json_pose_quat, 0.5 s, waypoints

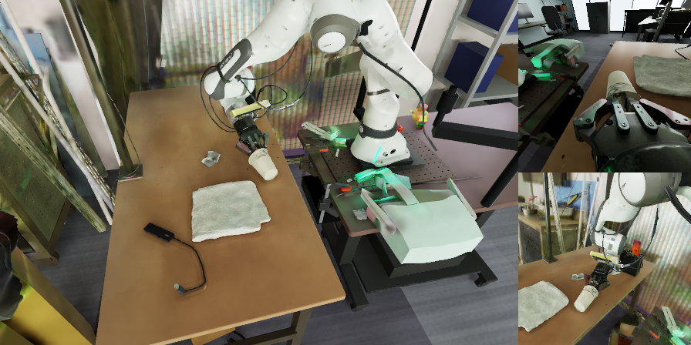R 438 39 38, -30 82 -48, 94 33 -3, 16. Camera 599 866 764, -13 -72 -69, -98 18 0
{"arm": {"position": [0.438, 0.039, 0.038], "rotation": [0.423, -0.504, -0.696, -0.285], "gripper": 0.016}}

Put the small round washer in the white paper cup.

{"arm": {"position": [0.443, 0.043, 0.033], "rotation": [0.417, -0.499, -0.698, -0.298], "gripper": 0.000}}
